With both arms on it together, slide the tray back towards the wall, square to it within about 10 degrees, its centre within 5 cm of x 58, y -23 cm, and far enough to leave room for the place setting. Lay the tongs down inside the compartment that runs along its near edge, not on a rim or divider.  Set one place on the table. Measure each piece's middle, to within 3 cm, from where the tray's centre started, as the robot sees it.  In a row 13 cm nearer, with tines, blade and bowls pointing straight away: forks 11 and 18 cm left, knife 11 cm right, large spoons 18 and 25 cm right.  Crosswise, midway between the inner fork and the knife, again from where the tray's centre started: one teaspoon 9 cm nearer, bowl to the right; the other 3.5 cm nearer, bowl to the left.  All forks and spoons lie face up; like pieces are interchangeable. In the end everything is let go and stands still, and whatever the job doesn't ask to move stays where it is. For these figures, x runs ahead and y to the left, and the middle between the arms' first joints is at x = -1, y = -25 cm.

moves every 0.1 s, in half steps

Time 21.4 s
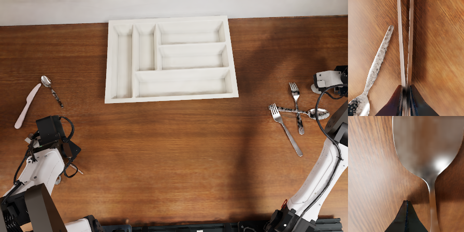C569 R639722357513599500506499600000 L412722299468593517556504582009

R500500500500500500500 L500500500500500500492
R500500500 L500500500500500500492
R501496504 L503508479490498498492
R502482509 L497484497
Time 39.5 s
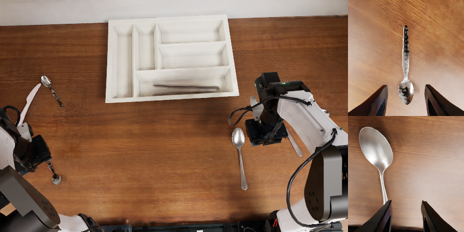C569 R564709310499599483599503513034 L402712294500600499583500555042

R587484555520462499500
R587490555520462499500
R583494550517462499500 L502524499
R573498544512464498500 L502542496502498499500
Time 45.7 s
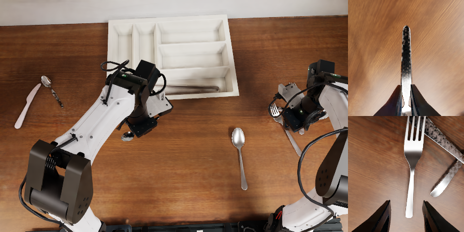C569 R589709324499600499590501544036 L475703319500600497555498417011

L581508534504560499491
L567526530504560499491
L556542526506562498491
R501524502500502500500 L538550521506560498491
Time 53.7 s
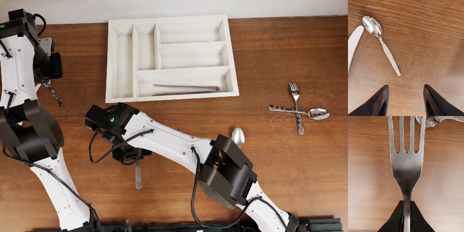C569 R470708300502600497599499510008 L404700356497600508597501524039

R431530489505510503493 L436516520504454499500
R450536492504508502493 L443524516503458497500
R466530497504506502493 L455526509500464497500
R470522501507504505493 L470526504502470499500
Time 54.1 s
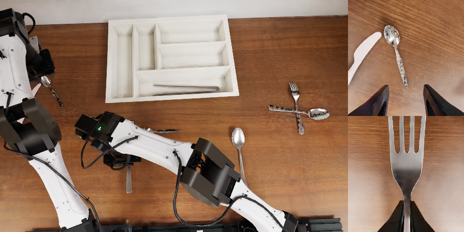C569 R464716299503600496600497505008 L397703359496600509591500541039

R477514501507502505493 L480528501502472499500
R486514499 L486528496500476500500
R496520495 L490534488496478498500
R501524494 L491530486496480498500
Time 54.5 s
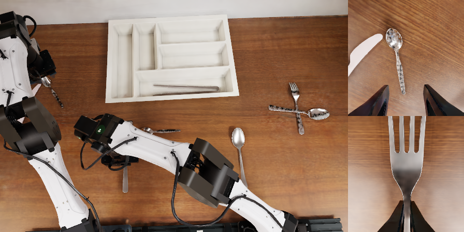C569 R462719299500600498600500504008 L397707360496599510587499549039

R501516494 L491520486496484498500
R499514496 L491518486496484498500
R496514495 L490520488497484500500
R499518496 L490526488494484499500
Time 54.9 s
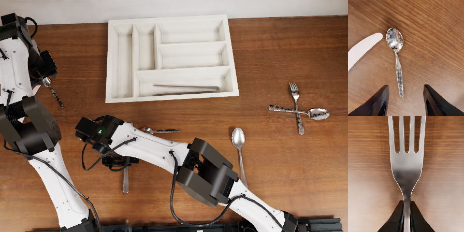C569 R462721299500600498600500504008 L397708360496599509585499553039

R501520494 L491526486494484499500
R501514494 L490520488494488499500
R499508496 L491520486494490499500
R497502497 L491520486494492499500
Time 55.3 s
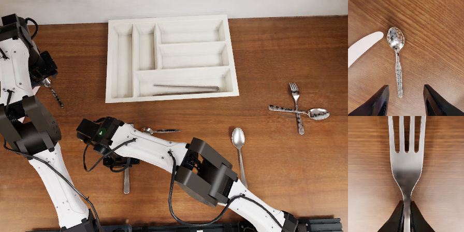C569 R463723299501600498600499504008 L397709360496599509583499556039

R497502497 L491520486496492501500
R497502497 L491520486496494501500
R497502497 L491518486494494499500
R497502497 L492506491
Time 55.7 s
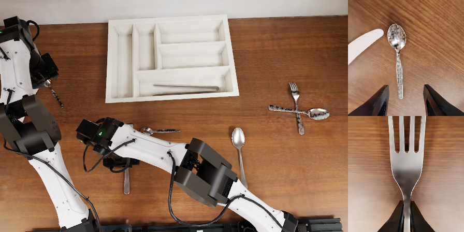C569 R463723299501600498600499504008 L397711359496600507582499557039

L491502495
L493502495
L497502497
hold
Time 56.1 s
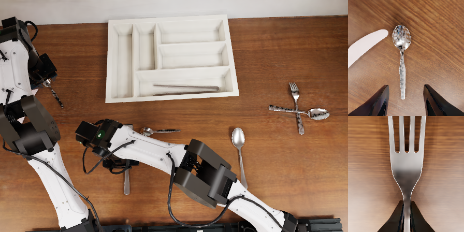C569 R462723298502600499600498505008 L395711359495600507581500558039

hold
hold
L500526497
L497544497
L498550491
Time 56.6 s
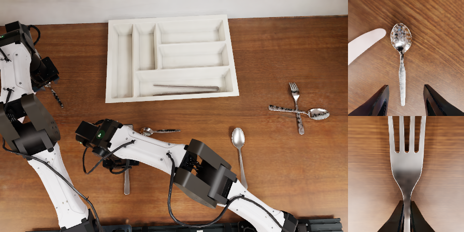C569 R462723299502600499600498505008 L395717358496600506581500559039

L495536494
L496524495
L494516499
L497512500
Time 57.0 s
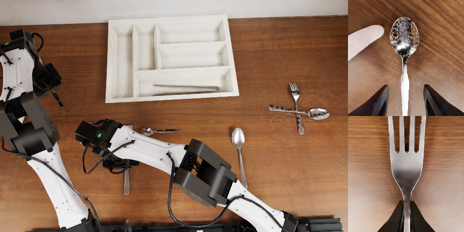C569 R462723299502600499600498505008 L395723357496600505581500559039

L496508501
L496508501
L496508501
L496508501
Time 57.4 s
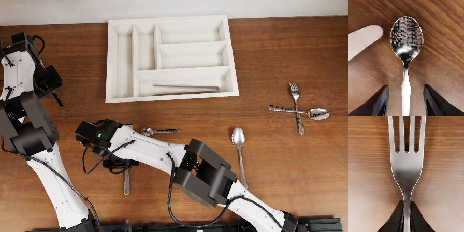C569 R462723299502600499600498505008 L395726357496600505581500559039

L498506501
hold
hold
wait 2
R500498500500500500525 L498500501503500500461
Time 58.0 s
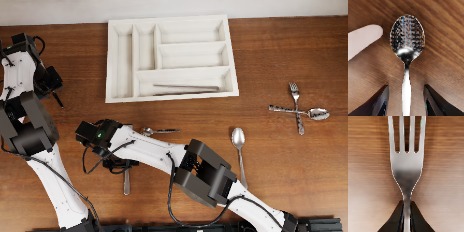C569 R462723299502600499600498505008 L395726357496600505580500559039

R500498500500500500525 L498500501503500500461
R498498501500500500517 L500498500503502500485
L502498499503502500492
L502500499502502499492
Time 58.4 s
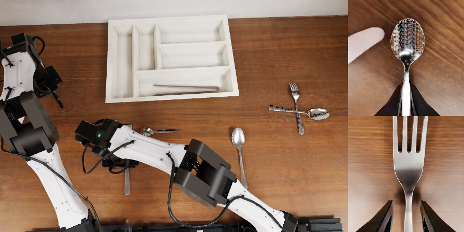C569 R462723299501600499600499505031 L394726357495600506580500559010

L502500499502502499492
R502456499 L500456500
R502410499 L502412499
R520400512501508504500 L520390499506510501492
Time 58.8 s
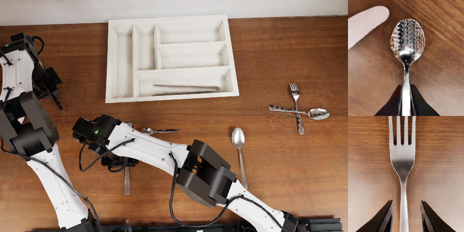C569 R463716298504600498600496505031 L396722354498600500580502559010

R541412521504516507500 L534386506515516506492
R572432524502526506500 L551388499517530504492
R586438532502534506500 L564386489514544504492
R589452535502538506500 L574402486513552503492
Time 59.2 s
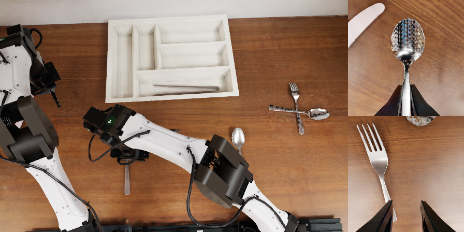C569 R473709302503600498600496494031 L401710351496600504586501550010

R588466531502540506500 L577420480508554501492
R589476525503540503500 L580438475507554499492
R590480521503540503500 L582448474509554498492
R589480522503540503500 L584454472510556500492
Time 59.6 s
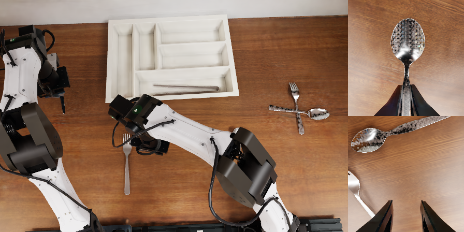C569 R487708306503600498597496475031 L411705345498600502596502528010

R590480524503538503500 L585458477513556500492
R590480527503538503500 L586462475512554498492
R591482526503538503500 L586466475510554497492
R590484524504538505505 L585468474512554495492
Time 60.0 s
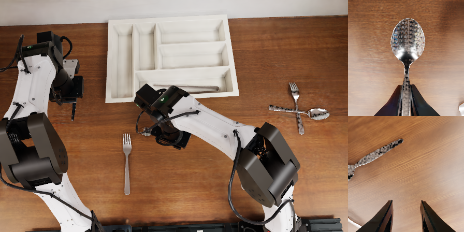C569 R501708311503600497590496457032 L423704339499600503600501504010

R589484522504538505505 L585468474512554495492
R590486521503538503500 L586468473512554495492
R589486520503538503500 L588470474512554495492
R589488520503538503500 L586472473512554495492
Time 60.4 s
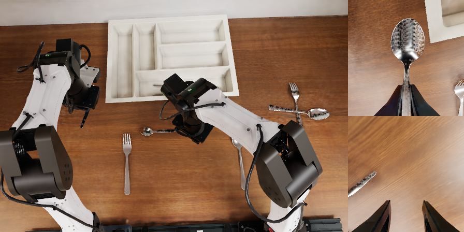C569 R515708316503600497580496440036 L434703334500600503598501479010

R588488521504538505500 L586472473512552495492
R586490519504536505500 L585474471511552494492
R588490518503536503500 L585474471511552494492
R587490517503536503500 L587476470511552494492
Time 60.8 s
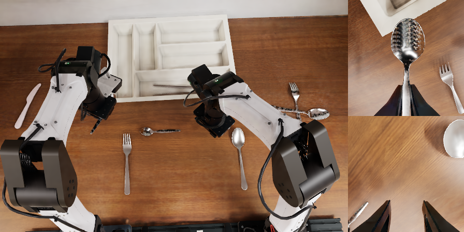C569 R529708321502600497567496426036 L446703328501600502590500456010

R587490517503536503500 L587476470509552492492
R585490515503536503500 L587476470509552492492
R584492516503536503500 L585478468509552492492
R584492516504536505500 L586478465509552492492
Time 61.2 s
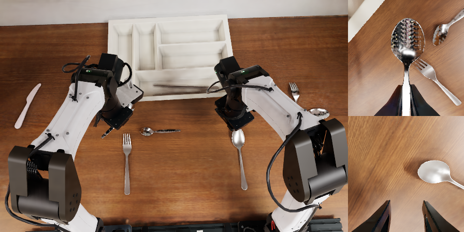C569 R544709326502600497551496414036 L458702323502600502576499435010

R582492515504536505500 L586478465509552492492
R581492513503536503500 L586480465508550491492
R580492515503536503500 L586480465508550491492
R579494517503536503500 L584486464508550491492
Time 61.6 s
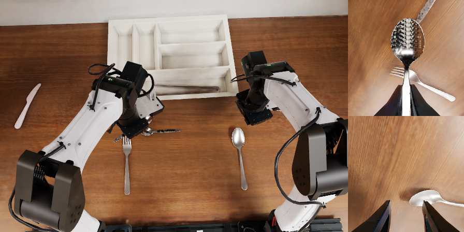C569 R558709329502600497534496406036 L470702317503600501558499418010

R580494522503536503500 L584490464507550489492
R579496526505536503500 L579502463507550489492
R579498526503536503500 L577514465505550491492
R579500526503536503500 L563532469504550492492
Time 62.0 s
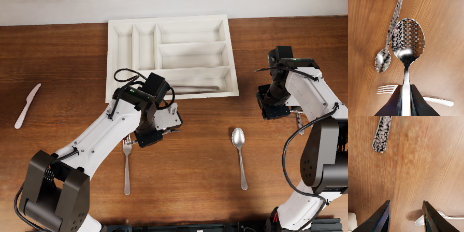C569 R572709333501600498515498401036 L481705313504600502537500407010

R580500527503536503500 L549546475502552490492
R573500522501534504500 L529558481499550493492
R563500520501530504500 L519560482496546495492
R551498515501526504500 L516552484496542495492
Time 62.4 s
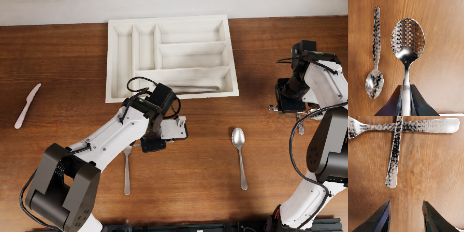C569 R585710338501600499499499400036 L484715312505600502517501402010

R537498511501522504500 L517538486498532494492
R530498509501518504500 L517532489498522494492
R525498508501516504500 L517526489498516494492
R522498505500514503500 L517524489498512494492
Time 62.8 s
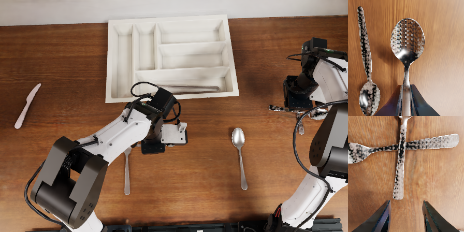C569 R590710340501600499491499400036 L484720312505600501509501400010

R519498505500514503500 L515520487498510494492
R518498503501512504500 L515518490498508494492
R518498503503512503500 L515518490498508494492
R518498503501512504500 L515518490498508494492
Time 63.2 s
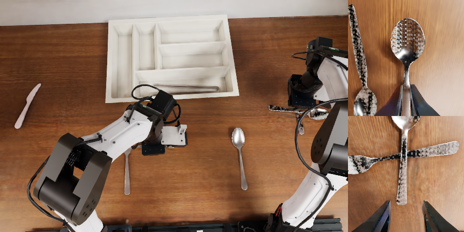C569 R593710341501600499487499401036 L484723312505600501509501400010

R514496504500510503500 L515516490498508494492
R510496502500508503500 L515508490498506494492
R504498499503506503500 L516504492499506493492
R503498497503506503500 L516500492499506493492
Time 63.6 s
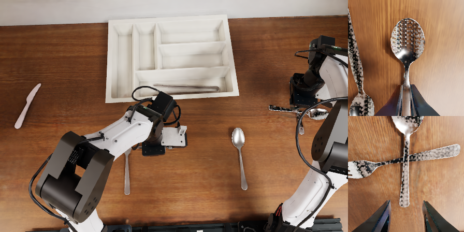C569 R594710341501600498485498401036 L484725312505600501508500400010

R501498494500506503500 L516500492499506493492
R501498494 L516500492498506494492
R501498494 L516500492498506494492
R500498497 L515498493498506494492
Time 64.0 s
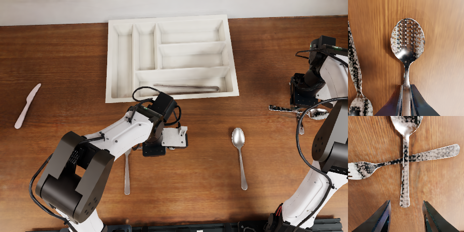C569 R594710341500600498483499401036 L485725311506600500507500400010

R500498497 L511498494499506496492
R497498497 L506500498
hold
hold
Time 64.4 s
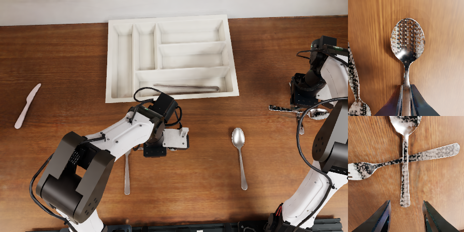C569 R594710341500600499482499402036 L486725310508600499505499400010

hold
hold
R500522497
R503540497
R502550493
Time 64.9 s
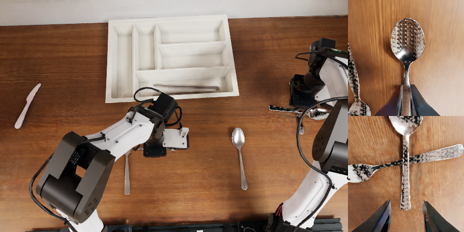C569 R594712341500600500482500402036 L486725310508600499505499400010

R502548490
R502548490
R500540490
R501538492
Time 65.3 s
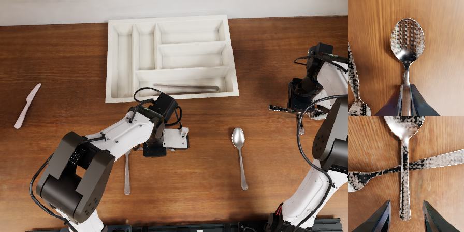C569 R595717341500600500481500402036 L486725310508600499505499400010

R499536493
R499536493
R500538490
R501536492
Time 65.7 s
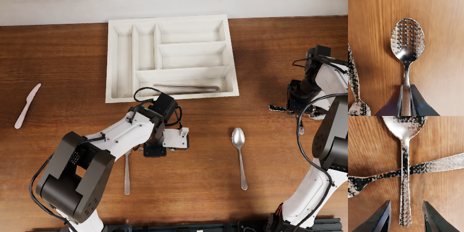C569 R595720341500600500481500402036 L486725310508600499505499400010

R501538492
R500534490
R500528490
R500522490
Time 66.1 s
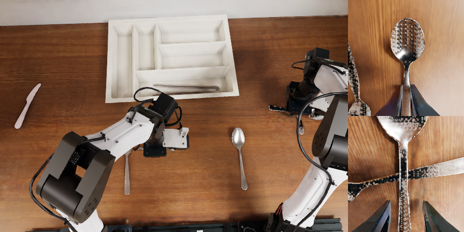C569 R595722341500600500481500402036 L486725310508600499505499400010

R499520493
R499520493
R499520493
R499516493
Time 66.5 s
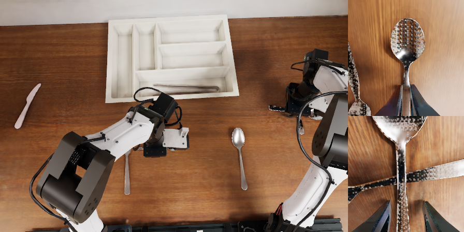C569 R595723340500600499481499402036 L486725310508600499505499400010

R500508497
hold
hold
hold
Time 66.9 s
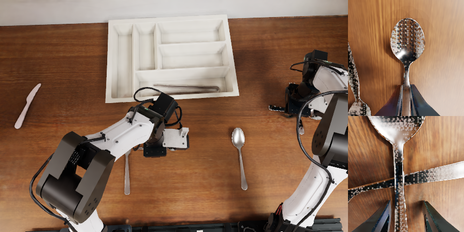C569 R595724340499600498482498402036 L486725310508600499505499400010

R500502500500500500463 L500498500500498500526
R500502500500502500463 L500498500500498500526
R500502497500502500488 L500498500500500500518
R500500497500502500488
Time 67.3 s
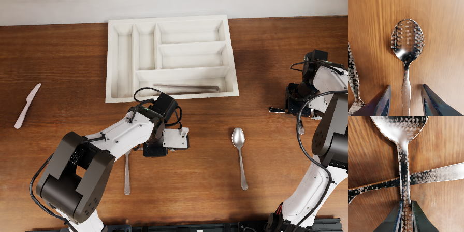C569 R595724340500600499482499402012 L486725310508600499505499400034

R500500497498502501488
hold
R500456497 L496454501
R500412497 L492408499
R486396499506494498490 L475390523507492496500
R473390505517488496490 L462394555516484492500
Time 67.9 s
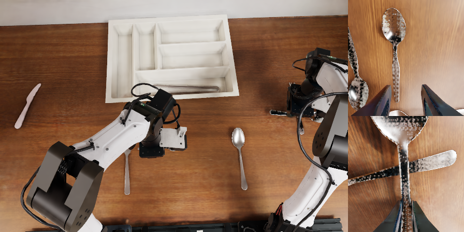C569 R594718336497600492482492402012 L482715308506600496507496400034

R458402493517474496490 L438428554513476494500
R448422481513462497490 L425452547509474498500
R442448470509454498490 L423466545507474499500
R442462465507452499490 L422472547510474500500
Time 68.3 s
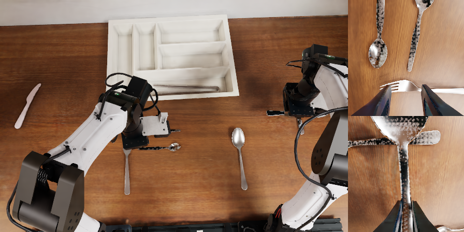C569 R587709332499600495499495400012 L470710313506600498522497402034

R444466464507450499490 L420476548510474500500
R442466465509450498490 L418480545508474501500
R442468468509450498490 L416482543508474501505
R442472468510450500490 L416482546510474502505
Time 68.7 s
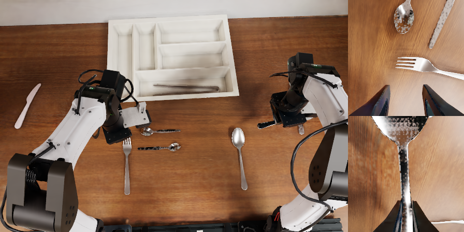C569 R578708325499600494523494403012 L457709317506600500537498407038

R445474468510450500490 L415486545507474502500
R446476467510450500490 L415488545505474503500
R445476468510450500490 L412494544503474503500
R445476468510450500490 L411500540501474504500
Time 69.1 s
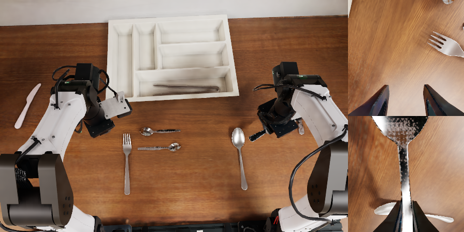C569 R569707318499600494547495412012 L443708322504600504551501414039

R445478468510450500490 L410502538501474504500
R445478468510450500490 L410500538501474504500
R445480468510450500490 L410500538501474504500
R445480468510452500490 L409500537500474503500
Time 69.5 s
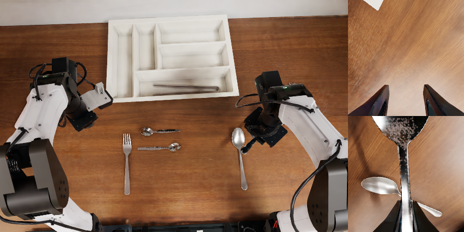C569 R560707311500600494568496427012 L430709327502600504564502423039

R446482467510452500490 L407500535500472503500
R448482465510452500490 L407502535500472503500
R448482465508452501490 L407502535500472503500
R448484468508452501490 L406502534500470503500
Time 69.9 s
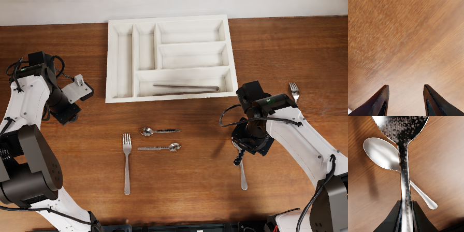C569 R551706305500600495584497446012 L416709331501600504574502432039

R448486465508454501490 L406502534500468503500
R448488462508454501490 L405504532500468503500
R449494464508454501490 L405504532500466503500
R449500467510454502490 L403506531500466503500
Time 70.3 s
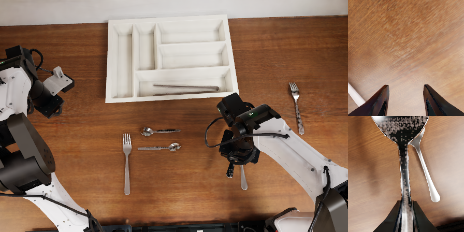C569 R542707298501600495595498468012 L403709336499600504583503444039

R454512470508454501490 L403506531500466503500
R457518470508454501490 L404506528498466504500
R469528479507456502490 L408506527498468504500
R481532487506460501490 L415506523500470503500
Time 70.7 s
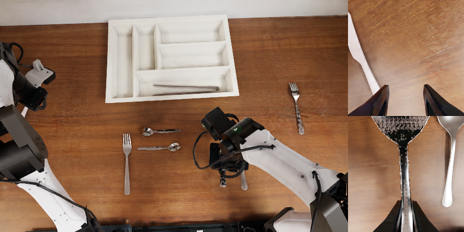C569 R536712293500600497600500491012 L390710341498600502590503457039

R491530492504464499490 L427506519500474503500
R495528494503474497490 L441508513500478503500
R497524497504482499490 L449508511500482503500
R500522500504488499490 L455508509500484503500
